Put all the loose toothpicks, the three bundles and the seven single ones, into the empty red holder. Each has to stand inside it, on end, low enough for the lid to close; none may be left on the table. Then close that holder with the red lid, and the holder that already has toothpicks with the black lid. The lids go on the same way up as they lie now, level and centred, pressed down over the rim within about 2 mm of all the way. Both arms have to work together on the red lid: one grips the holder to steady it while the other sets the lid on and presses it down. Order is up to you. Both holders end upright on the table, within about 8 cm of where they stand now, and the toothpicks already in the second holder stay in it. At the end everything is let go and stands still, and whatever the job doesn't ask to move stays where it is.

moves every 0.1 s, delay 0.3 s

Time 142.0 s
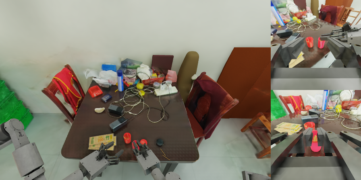C543 R499705343459542581590501544011e605646256 L474685328556546569578500437060e375617316 E500543

R500486500
R505488500493500496500
R512493499486499493500
R513495498483499493500
R513493499483500493500
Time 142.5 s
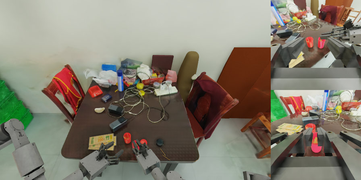C543 R499702343460545580589500545011e606646257 L474685328556546569578500437060e375617316 E500543

R512492499483500493500
R513493499483499492500
R513492500484499492500
R512491500484499492500
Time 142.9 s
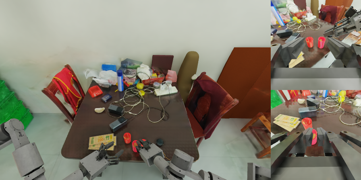C543 R505699342466567566588499547011e607646264 L474685328556546569578500437060e375617316 E500543

R512491500484499492500
R512492499484499492500
R512491499484499492500
R512491500484499492500
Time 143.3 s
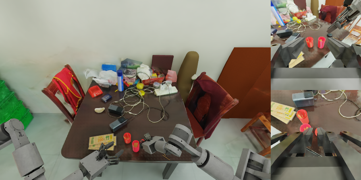C543 R512696341476587544587499549011e600642279 L474685328556546569578500437060e375617316 E500543

R512491500484499492500
R512490500484499492500
R512490500484499491500
R512491499484499491500
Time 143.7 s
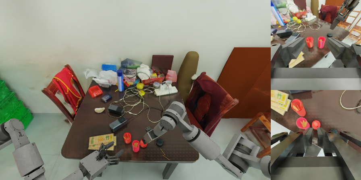C543 R517693341487596524586499551011e591637291 L474685328556546569578500437060e375617316 E500543

R506494500491499496500
R501497501e501495508
hold
hold
